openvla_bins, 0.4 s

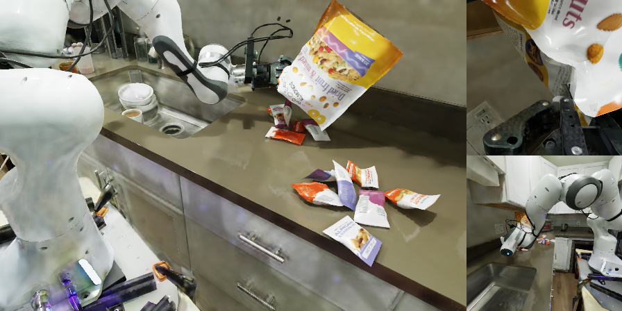R 223 -253 879, 95 -3 -32, -6 96 -27, 5. Camera 493, 1 -82 -58

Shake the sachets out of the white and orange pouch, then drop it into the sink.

92 120 113 156 121 150 0
